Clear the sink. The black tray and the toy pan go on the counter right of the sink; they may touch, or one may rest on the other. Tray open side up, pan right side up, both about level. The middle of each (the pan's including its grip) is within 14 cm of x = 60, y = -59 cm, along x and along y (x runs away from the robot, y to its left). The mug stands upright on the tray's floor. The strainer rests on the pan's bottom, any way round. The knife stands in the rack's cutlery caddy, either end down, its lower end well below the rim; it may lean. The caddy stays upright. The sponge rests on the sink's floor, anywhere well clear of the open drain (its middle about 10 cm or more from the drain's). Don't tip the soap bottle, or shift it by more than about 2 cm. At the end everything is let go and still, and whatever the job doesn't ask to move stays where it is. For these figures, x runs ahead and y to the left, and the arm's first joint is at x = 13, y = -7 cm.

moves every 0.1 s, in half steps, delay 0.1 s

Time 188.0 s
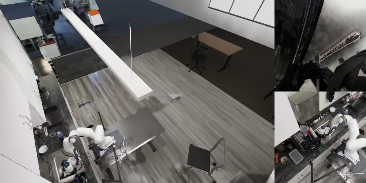C547 R272999383504598480599494488068e288945469

R494528483496502506500
R495526489498502505500
R496524491498502505500
R495522494497504504500
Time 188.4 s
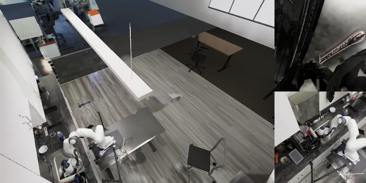C547 R271999382503598480599494488068e288949467

R496524495497504504500
R496524495495504504500
R496524495495502504500
R497520495496502506500
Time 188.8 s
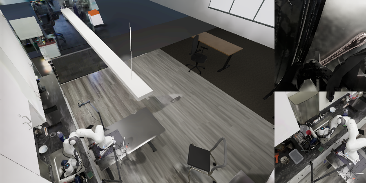C547 R271999382504598480599494487068e288951466

R497514495498502505500e505504478
R497508495
R496504493
R497504495
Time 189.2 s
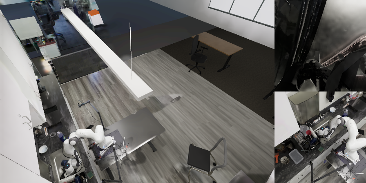C547 R271999382503598480599495488068e288952466

R498504496
hold
hold
R501504502
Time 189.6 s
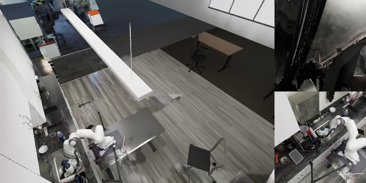C547 R270999381502598479599496487068e288952465

R503504501
R504504503
R504504503
R504504503
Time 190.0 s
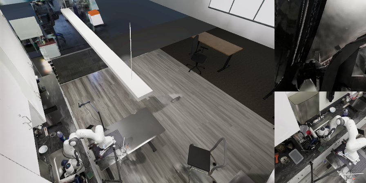C547 R270999381501598479599496487068e288952464

R504504503
R501504502499506498460
R498502501499514498460
R493502499499524498460
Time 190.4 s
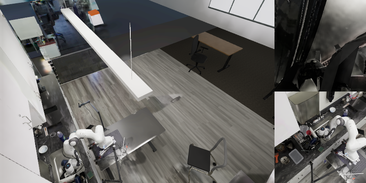C547 R270999381501598478599496486060e288951464

R500500500500500500465
R500500500500500500476
R509502500500494500486
R510502502501496497494
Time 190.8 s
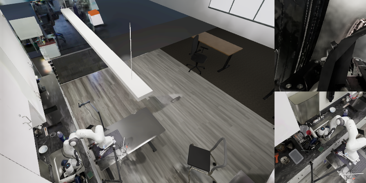C547 R268999380499597478598497482025e289951463

R513502500501496497495
R515504499
R515504499
R515502499500502496514
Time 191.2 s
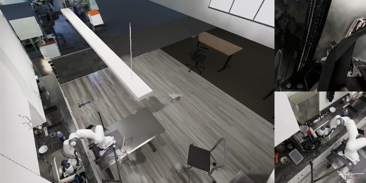C547 R267999381499597478598497482024e289951463

R513502498500508496500
R513502498499518494500
R504502500499530494493
R497500504499536494489
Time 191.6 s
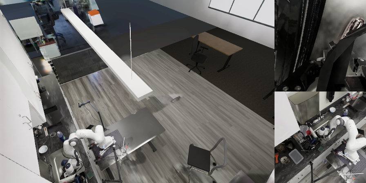C547 R269999380499597478598496478037e289951463

R495502504499538494491
R498502505499540494500
R495502504501540493500
R491502504501540493500
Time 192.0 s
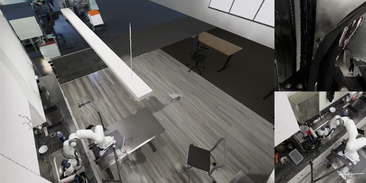C547 R268999379498597476592493462026e289950461

R486504503501540493500
R488504503502532495500
R485504501502532495500
R481504498502534495500
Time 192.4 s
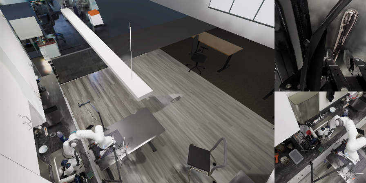C547 R267999379497597476585490449026e290949460

R481504498503530496500
R500500500500500500500
R500500500500500500500
hold
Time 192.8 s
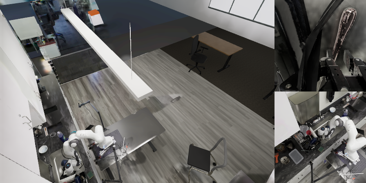C547 R266999379496597476582489444026e290949459

hold
R493500499500508500500e501500497
R477502498501528497500e504500489
R468502498501540497500e505500487
R470502497502534499500e505500487
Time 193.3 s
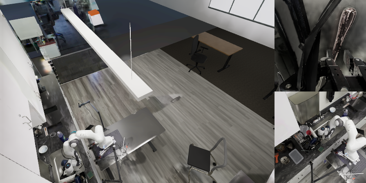C547 R266999379496597476579489440026e290949459

R475502499502524499500
R481502503502514499500
R486502503502510499500
R487502504502508499500
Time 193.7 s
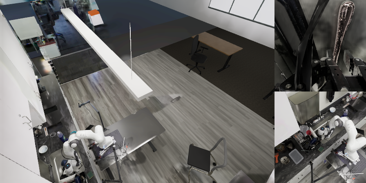C547 R264999379494597477574489433026e291949458

R487502504502508499500
R488502503502506499500
R493502504
R496502502
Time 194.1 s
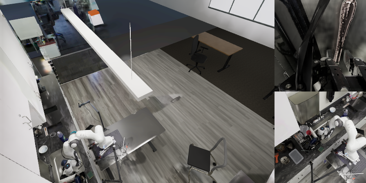C547 R263999379493597477572489432026e291949458

hold
hold
R501502502500500500473
R501500502500500500473
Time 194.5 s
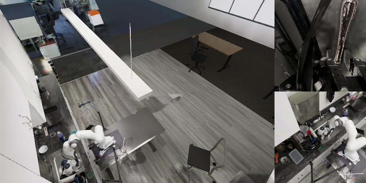C547 R262999379493597478571489431025e291949458

R501500502500500500475
R504500498500500500486
R504500498500500500488
R504500498500500500488
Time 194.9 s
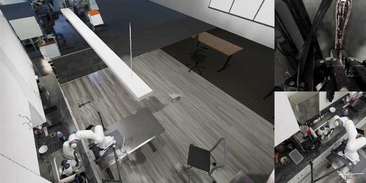C547 R262999379493597478571489431012e291949458

R504500498500500500488
R504500498
R504500498
R504500498
R504500498
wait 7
R500480509
R501460515
R499420530
R494382543
R491348558499496503490
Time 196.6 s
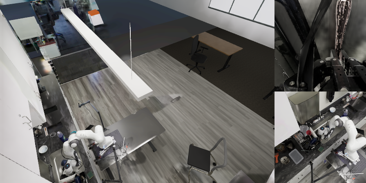C547 R263999379494597477571488430012e291947459

R488370557
R495364567504492503490
R508362572504480505490
R517348576504468505490
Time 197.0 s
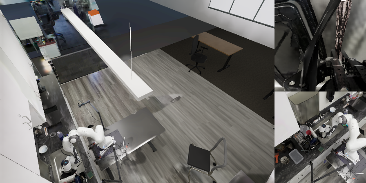C547 R261999383493597475572488431012e292934468

R522346583504456507490
R527352587503448510490
R530362590503444512490
R534370588503440512490
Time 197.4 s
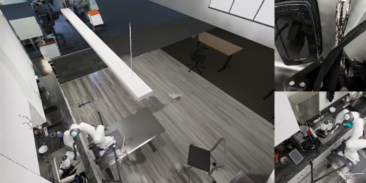C547 R263999390496596473584489446012e297921483

R534374584503440512490
R532376580503440514490
R535378576500440513490
R538382573497440512490
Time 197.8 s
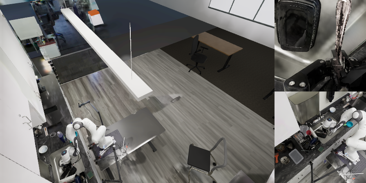C547 R268999398500595470596492472012e305912500

R544390559490444512490
R549398545485448510490
R556408524478454506490
R560414504471456501490
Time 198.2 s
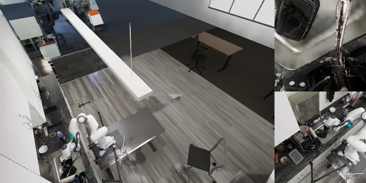C547 R275999404503594467600496498012e315908516

R564420485464462495490
R564422471458466492490
R566424461453470490490
R568426456452472488490
